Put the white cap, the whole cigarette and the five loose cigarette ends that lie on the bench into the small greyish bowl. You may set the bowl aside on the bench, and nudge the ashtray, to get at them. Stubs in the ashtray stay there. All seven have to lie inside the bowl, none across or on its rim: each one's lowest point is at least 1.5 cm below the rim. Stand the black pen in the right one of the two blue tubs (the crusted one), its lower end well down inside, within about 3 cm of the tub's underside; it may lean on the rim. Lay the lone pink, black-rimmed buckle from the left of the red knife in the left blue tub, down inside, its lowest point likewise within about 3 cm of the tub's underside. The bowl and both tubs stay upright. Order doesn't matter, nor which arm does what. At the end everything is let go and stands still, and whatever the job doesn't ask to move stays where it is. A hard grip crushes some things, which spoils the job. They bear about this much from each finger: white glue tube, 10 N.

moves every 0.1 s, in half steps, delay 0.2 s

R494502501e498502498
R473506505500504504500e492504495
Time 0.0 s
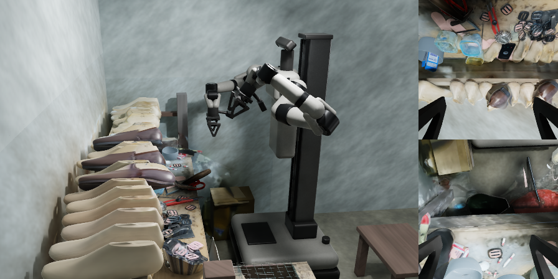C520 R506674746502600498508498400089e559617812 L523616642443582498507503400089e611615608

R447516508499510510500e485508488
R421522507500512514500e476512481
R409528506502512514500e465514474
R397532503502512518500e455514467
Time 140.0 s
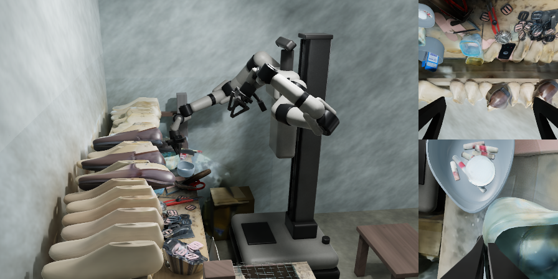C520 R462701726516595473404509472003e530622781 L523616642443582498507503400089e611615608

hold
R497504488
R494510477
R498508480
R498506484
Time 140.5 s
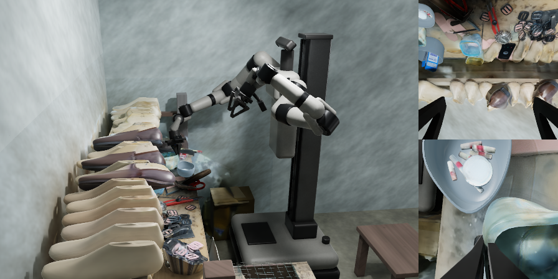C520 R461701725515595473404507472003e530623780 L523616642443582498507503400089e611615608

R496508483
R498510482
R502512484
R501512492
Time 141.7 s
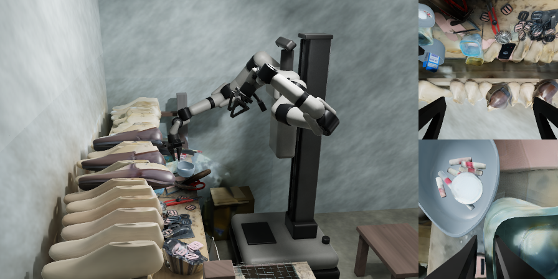C520 R460704719515595472404507472018e528625775 L523616642443582498507503400089e611615608

R498488504
R493474507
R493448509
R493424507
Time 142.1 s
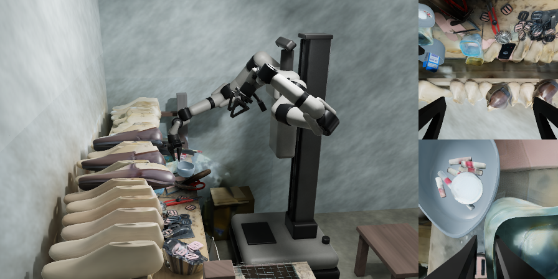C520 R460704720515595472404507472018e528624776 L523616642443582498507503400089e611615608

R489426487492500513500
R489442469483502526500
R490452449478504532500
R492460445481506528500
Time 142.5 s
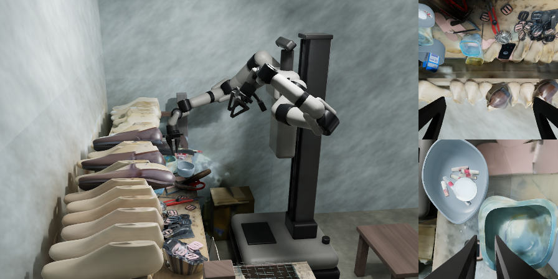C520 R458692719511595470404503473018e528620779 L523616642443582498507503400089e611615608

R496474465488504517500
R501490488496500504500
R501500506
R501502506
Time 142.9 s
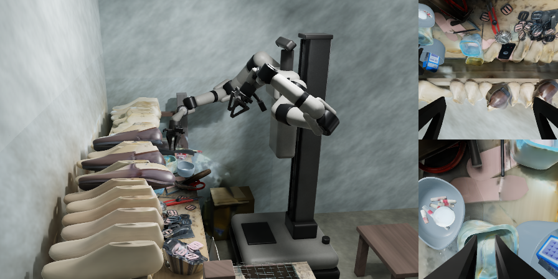C520 R455683708492590458405480476018e531622783 L523616642443582498507503400089e611615608

R504502504
R504502504
R502502504
hold
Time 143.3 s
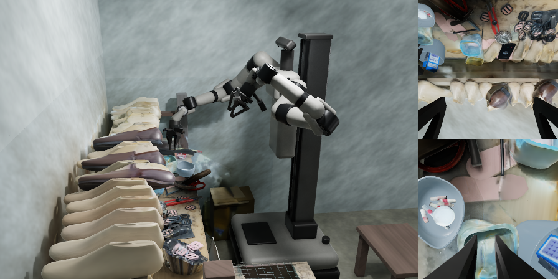C520 R455683708492590458405480476018e531622783 L523616642443582498507503400089e611615608

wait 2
R495504493498500502500e499508494
R481518476497500506500e497530473
R469538450495500509500e496554447
R471556418491498511500e497574421
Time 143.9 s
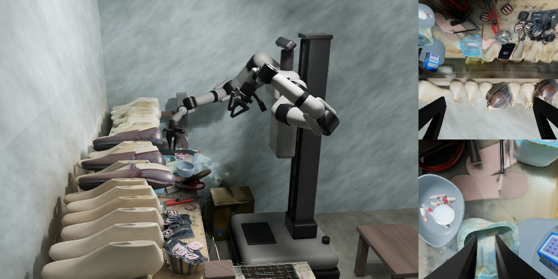C520 R455683709492590458405480477018e531622783 L523616642443582498507503400089e611615608

R478568405491500509500e503578406
R488574406491502505500e509574400
R504568408492500503500e514560407
R513554421492500501500e515544423
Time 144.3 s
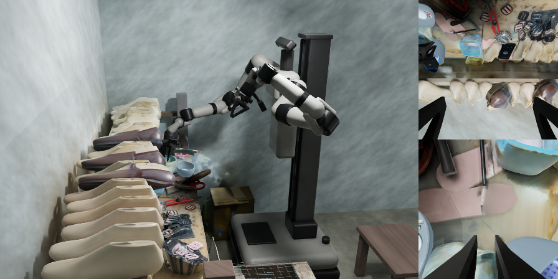C520 R447696697484588455406473480018e531636768 L523616642443582498507503400089e611615608

R512532445e510526449
R503510474e503510476
R495496489
R492494497
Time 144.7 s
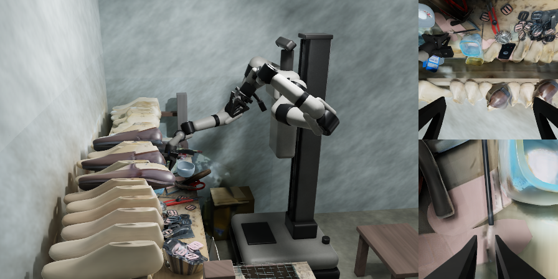C520 R450706685485586451405473482018e534644755 L523616642443582498507503400089e611615608

R494494495
R494494495
R494494495
R496496496
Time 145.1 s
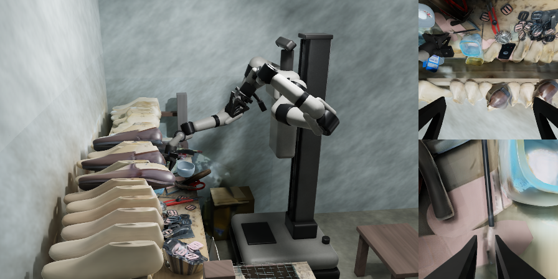C520 R450707685485586451405473482018e534644755 L523616642443582498507503400089e611615608

R498496498
hold
hold
R496504496
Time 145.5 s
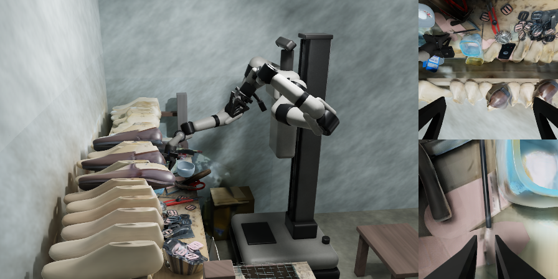C520 R449706684484586451406472482018e534644754 L523616642443582498507503400089e611615608

R495510491
R495512489
R493508491
R495504493
R497504494
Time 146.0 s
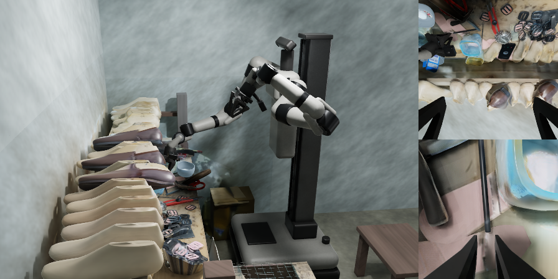C520 R448708683484586451406472482018e533644752 L523616642443582498507503400089e611615608

R497506494
R498508496
R498506496
R497506494
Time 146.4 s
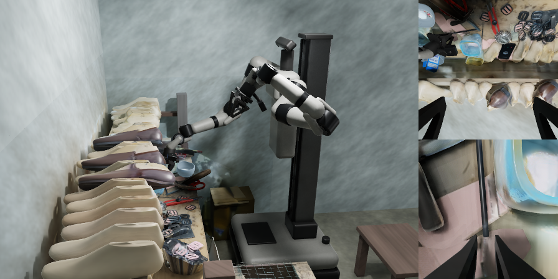C520 R448709682484586451406472482018e532643750 L523616642443582498507503400089e611615608

R497508494
R499506494
R499506494
R496506496
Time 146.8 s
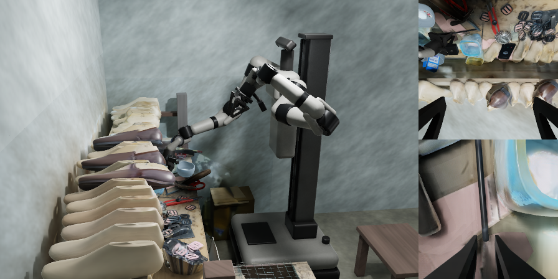C520 R447711681484586451406472482018e531642748 L523616642443582498507503400089e611615608

R496508496
R497506494
R499506494
R499504494
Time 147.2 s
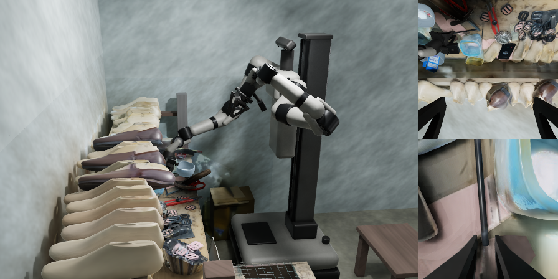C520 R447713680484586451406472482018e531641746 L523616642443582498507503400089e611615608

hold
hold
hold
hold
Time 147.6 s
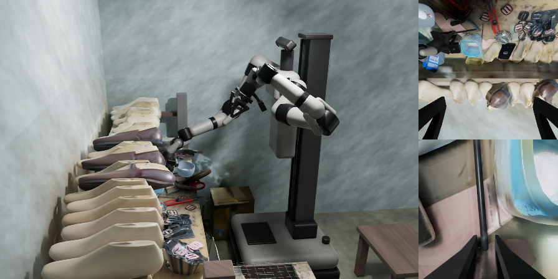C520 R447713679484586451406471482018e530641745 L523616642443582498507503400089e611615608

R500502500500500500493
R500506500500500500493
R500506500
R500504500
R502504500500500498490
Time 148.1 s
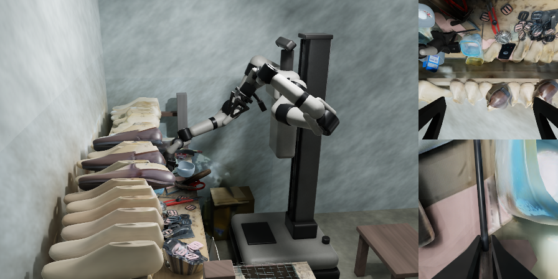C520 R447714679483586451406471482011e530640745 L523616642443582498507503400089e611615608

R502504500500500498490
R502502500500500500495
R502500500500498500495
R502502500500498500495
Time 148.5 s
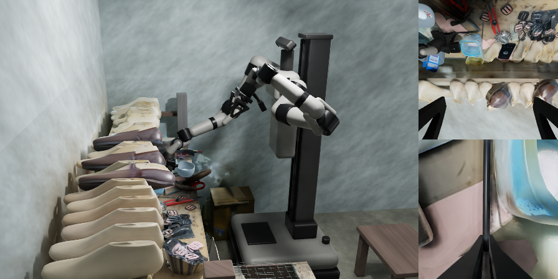C520 R447714679484586451406472482006e530640744 L523616642443582498507503400089e611615608

R501494512
R497486526
R502468538
R511462542
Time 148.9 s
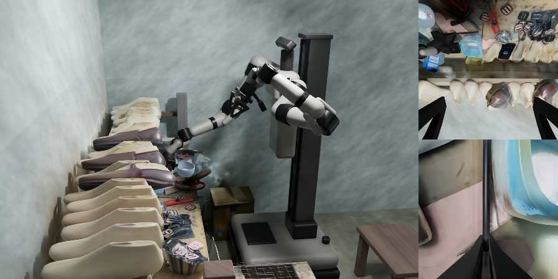C520 R446714679483585451406471481006e530640745 L523616642443582498507503400089e611615608

R519450544516500504495
R525448549533500508495
R520428534537496512495
R509414529537496514495
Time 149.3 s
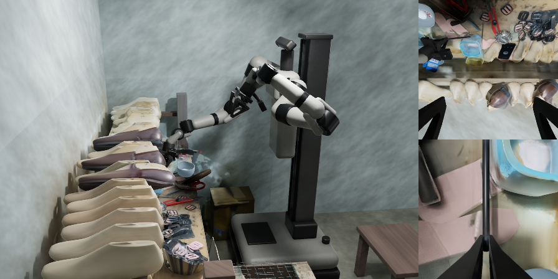C520 R446704688480587455407469482006e533643756 L523616642443582498507503400089e611615608

R500398522536498516495
R500400520538498516495
R502402514539498514495
R500400514537498514495
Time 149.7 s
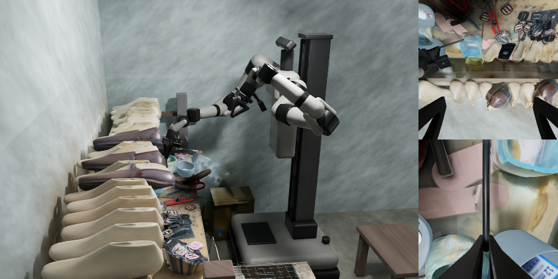C520 R449686693472594481410467470006e530635764 L523616642443582498507503400089e611615608

R499438508521498510495
R500478504506498503495
R505508507
R505510507
